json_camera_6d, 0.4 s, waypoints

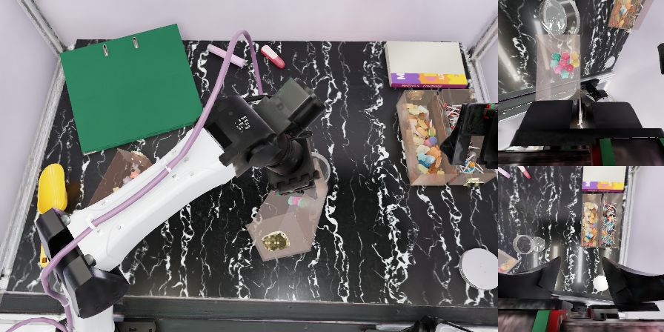R 390 -39 674, -6 -35 93, 100 -1 6, 87. L 106 41 656, 48 24 84, 86 -29 -41, 2. Camera 850, -2 -42 -91
{"right": {"position": [0.390, -0.039, 0.674], "rotation": [0.012, -0.935, -0.354, 0.998, -0.009, 0.057], "gripper": 0.087}, "left": {"position": [0.106, 0.041, 0.656], "rotation": [-0.144, -0.928, 0.342, 0.865, -0.286, -0.413], "gripper": 0.002}}

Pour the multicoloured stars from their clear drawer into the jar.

{"right": {"position": [0.390, -0.039, 0.674], "rotation": [0.015, -0.935, -0.355, 0.999, -0.004, 0.053], "gripper": 0.087}, "left": {"position": [0.165, 0.018, 0.638], "rotation": [-0.265, -0.844, 0.466, 0.664, -0.510, -0.547], "gripper": 0.000}}
